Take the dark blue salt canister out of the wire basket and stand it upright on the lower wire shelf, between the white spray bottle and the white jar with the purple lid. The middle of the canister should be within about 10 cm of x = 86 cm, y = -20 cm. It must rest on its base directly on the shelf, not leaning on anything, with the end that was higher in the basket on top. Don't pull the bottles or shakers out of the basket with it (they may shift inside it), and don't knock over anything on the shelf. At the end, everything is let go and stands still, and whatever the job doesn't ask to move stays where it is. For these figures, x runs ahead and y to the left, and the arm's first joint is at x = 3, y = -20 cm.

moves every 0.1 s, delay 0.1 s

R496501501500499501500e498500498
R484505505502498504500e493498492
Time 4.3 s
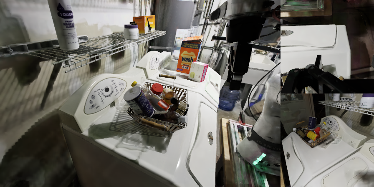C531 R567542331507597476452482414088e681484340

R467511511504496508500e484496484
R447518519507492512500e473495475
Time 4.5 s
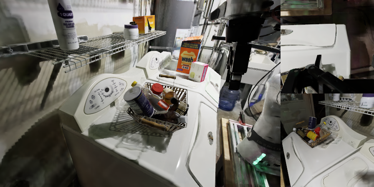C531 R565543331506597477453482413088e680484340

R431525528510489515500e461493469
R420530536511486517500e451492467
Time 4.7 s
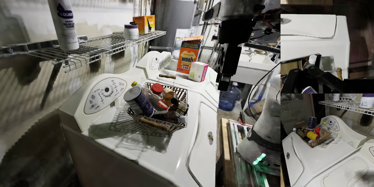C531 R558545334500598481458483411088e677484337

R414533544512484517500e443493470
R413533550514481517500e438493476
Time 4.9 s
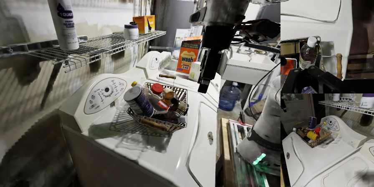C531 R546550339492599487465485408088e671482332

R415532555514480517500e437494483
R420529555514479516500e438496491
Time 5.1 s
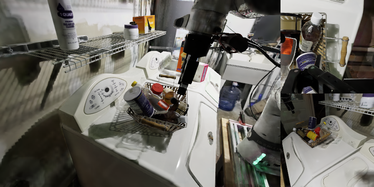C531 R534556347485599494474490404088e662482328

R427524554514480515500e442497499
R436518550513481514500e448497504
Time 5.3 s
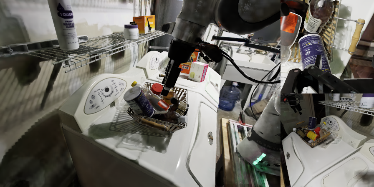C531 R523561356477597499485496401088e653481327

R446512543512483512500e457498508
R457507534509486510500e466499509
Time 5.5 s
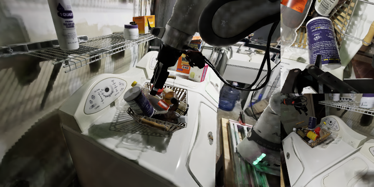C531 R514565364471596504494502400088e646480327

R469502523506490507500e477499507
R480498512504494505500e486500504
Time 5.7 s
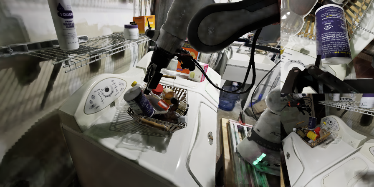C531 R509567369466594507500507400088e641480329

R487496504502496503500
R490495501501497503500
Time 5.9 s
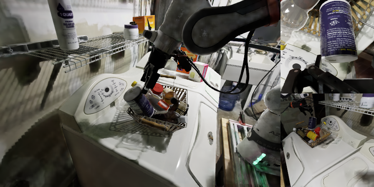C531 R507567371465593507502508400088e639480329

R492495500501498502500
R493495501
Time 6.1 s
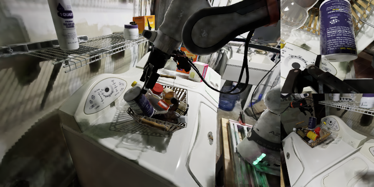C531 R506567371465593507503508400088e639480330

R493495501
R494496502
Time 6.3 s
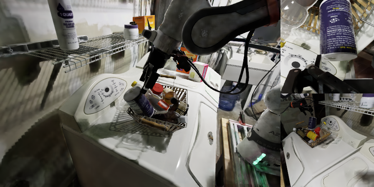C531 R506567371464593507503509400088e639480330

R496497502
R498499501
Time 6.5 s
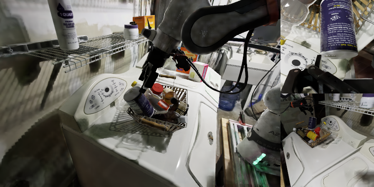C531 R505566371463593507504509401088e639480330

hold
hold
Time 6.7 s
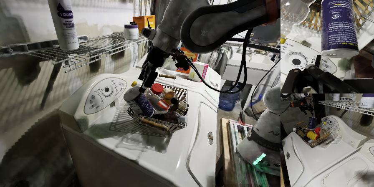C531 R505566371463593507504509401088e638480330

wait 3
R495509503
R490518506
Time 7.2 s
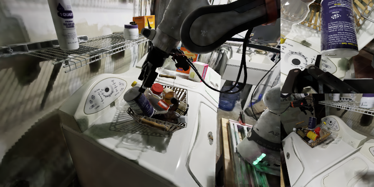C531 R504566371463593507504509401088e638480330

R486528508
R486532509
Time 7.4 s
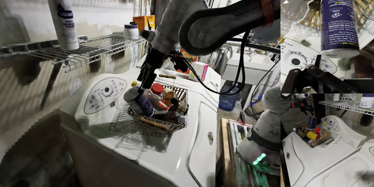C531 R503568372462592507504510401088e636480331

R489527506500500499500
R490523503
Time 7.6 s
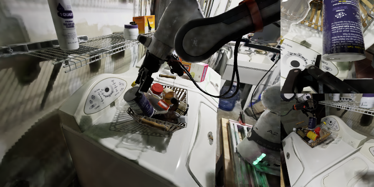C531 R501573373462592507505510401088e633479335

R491520501
R492518501
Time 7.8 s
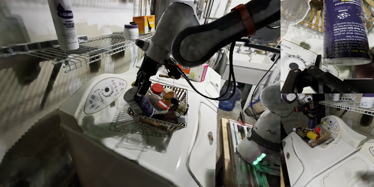C531 R500576374463592507506510401088e631479338

R494515500
R495512500
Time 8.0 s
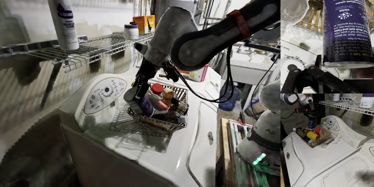C531 R498579374463592507506510401088e629479341

R496511500
R496510500
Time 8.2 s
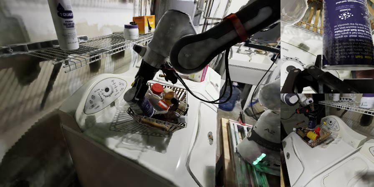C531 R498580374463592507506510401088e628479344

R496510501
R496510501
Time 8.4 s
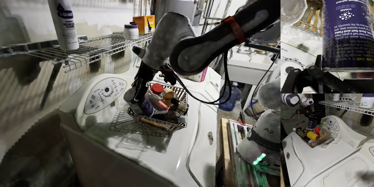C531 R497582374463593507506510401088e627479346

R498507500
R499504500
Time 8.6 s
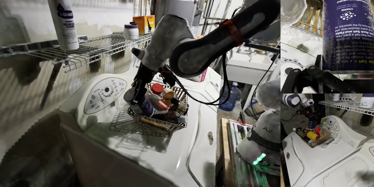C531 R496583375463593507506510401088e626479348

hold
hold
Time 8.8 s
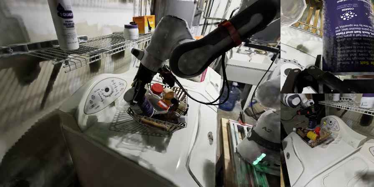C531 R496584375463593506506509401088e626479350

hold
hold
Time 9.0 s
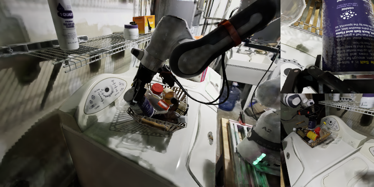C531 R496584374462592506506509401088e626479350

hold
hold
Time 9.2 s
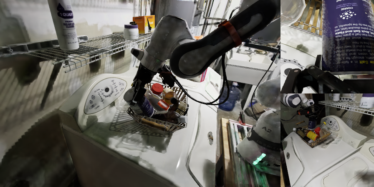C531 R496584374463593507505509401088e626479350

hold
hold
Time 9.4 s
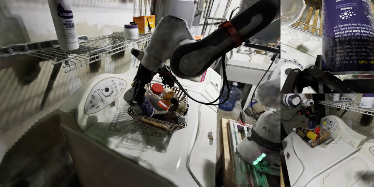C531 R496584374463593507505510401088e626479350

hold
R501501500500500500460
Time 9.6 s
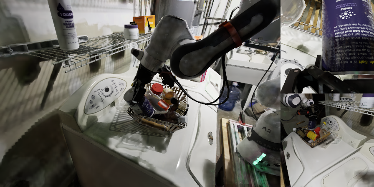C531 R496584374463593507504510401088e626479350

R501501500500500500460
R501500500500500500460
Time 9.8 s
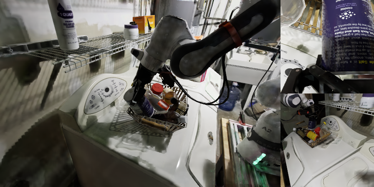C531 R496584374463593507504510401085e626479350

R501500500500500499460
R500493500500500500460
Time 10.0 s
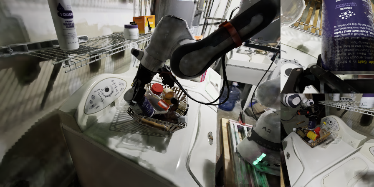C531 R496584374463593507504510401084e626479350

R498486500500500500460
R496473500
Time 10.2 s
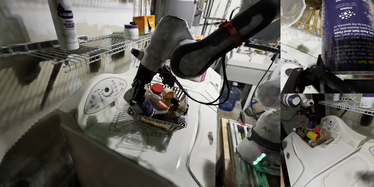C531 R496583375463592507504510401084e626479350

R493461499
R490444503501502502490
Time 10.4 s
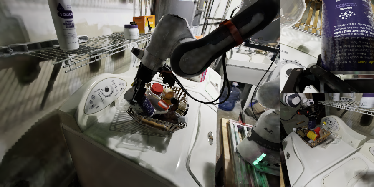C531 R496582375463593506503508400084e627478350

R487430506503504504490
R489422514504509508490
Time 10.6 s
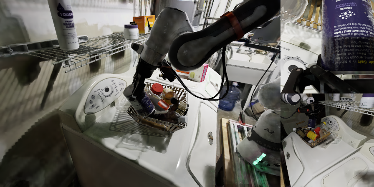C531 R495577375462592506501507400084e628478347

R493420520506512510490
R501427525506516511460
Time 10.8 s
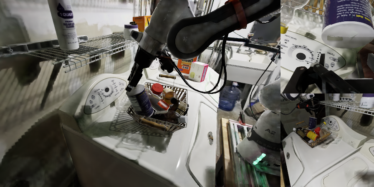C531 R492566378458590509496508400071e629479343

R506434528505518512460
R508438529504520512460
